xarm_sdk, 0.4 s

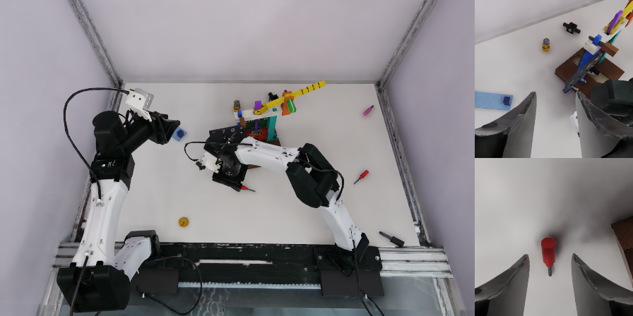R 253 40 31, 4 12 -99, 96 -27 1, 42. L 318 229 320, 82 -55 -14, -54 -83 12, 37. Camera -185 27 990, 49 1 -87, 1 -100 -1
right.set_servo_cartesian([252.8, 40.1, 31.0, 179.6, -7.3, 74.7])
right.set_gripper_position(408)
left.set_servo_cartesian([317.6, 229.2, 319.8, 140.9, -79.4, 5.6])
left.set_gripper_position(366)

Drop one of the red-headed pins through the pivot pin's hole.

right.set_servo_cartesian([251.5, 40.0, 19.2, 179.7, -6.6, 74.6])
left.set_servo_cartesian([317.5, 229.1, 319.9, 140.9, -79.4, 5.5])
